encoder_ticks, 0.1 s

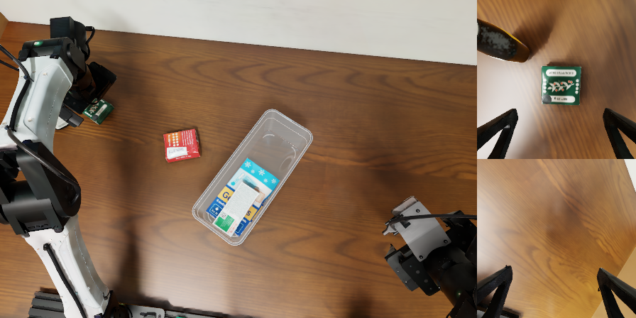R joints -13 56 58 -62 -1 -59, 233 -303 213, 48 -11 -87, 60 -68 42, 87. L joints 14 136 120 -64 -13 -48, 485 417 84, 13 29 -95, 89 -45 -2, 89. Camera 156 -1 761, 31 5 -95, 12 -99 -1
1896,2683,2704,1347,2037,1373,87,2207,3593,3418,1324,1899,1503,89

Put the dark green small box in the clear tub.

1892,2671,2698,1351,2033,1371,88,2214,3602,3439,1314,1891,1497,89
